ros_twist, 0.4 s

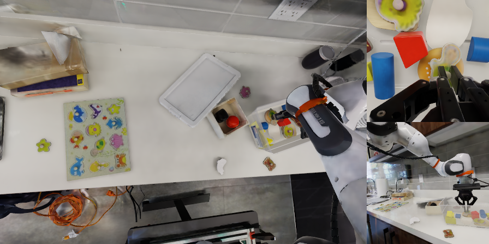R 581 -341 44, 0 0 -100, -26 97 0, 11. Camera 454 200 700, 16 -17 -97, -4 -99 17

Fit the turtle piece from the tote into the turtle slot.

twist: {linear: {x: -0.004, y: 0.017, z: 0.164}, angular: {x: 0.00, y: 0.00, z: -0.01}}
gripper: {position: 0.000}
